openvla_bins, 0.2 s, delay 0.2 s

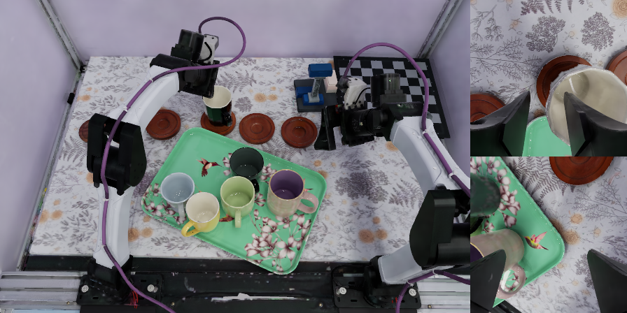R 241 -40 937, -48 1 88, 86 -18 47, 89. L -87 -191 1071, 26 -12 96, 94 28 -22, 35. Camera 948, -2 -51 -86

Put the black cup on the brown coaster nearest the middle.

128 128 128 128 128 128 255 132 124 104 128 125 125 102
